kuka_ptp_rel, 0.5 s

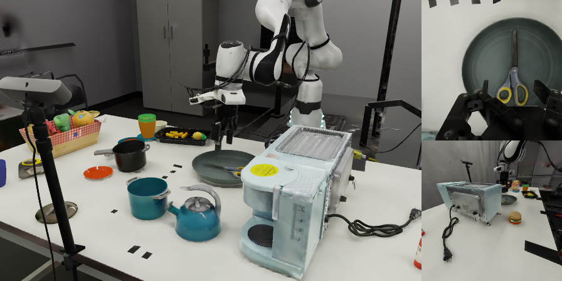R joints -17 23 3 -114 -6 140 -97, 594 -157 104, 2 -4 -100, -100 5 -2, 79. Camera 1616 296 555, -84 -41 -36, -44 90 0

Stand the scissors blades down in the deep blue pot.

PTP_REL {A1 0.44, A2 -0.13, A3 0.27, A4 -0.05, A5 -0.41, A6 -0.29, A7 -0.16}
GRIP(79.2)
